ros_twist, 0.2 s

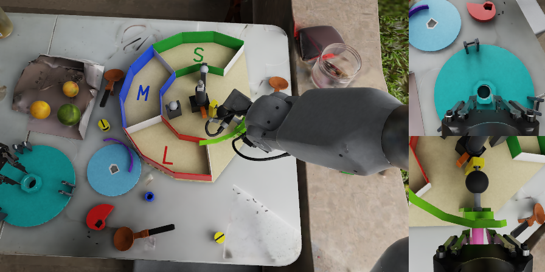R 470 -140 67, 33 -1 -94, 79 -54 28, 28. L 323 435 54, -11 -24 -96, -92 39 1, 26. Camera 122 -27 896, 37 1 -93, 4 -100 0

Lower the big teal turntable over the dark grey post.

right_twist: {linear: {x: -0.051, y: -0.014, z: 0.119}, angular: {x: 0.00, y: 0.01, z: -0.01}}
right_gripper: {position: 0.027}
left_twist: {linear: {x: 0.000, y: 0.000, z: 0.000}, angular: {x: 0.00, y: 0.00, z: 0.00}}
left_gripper: {position: 0.027}
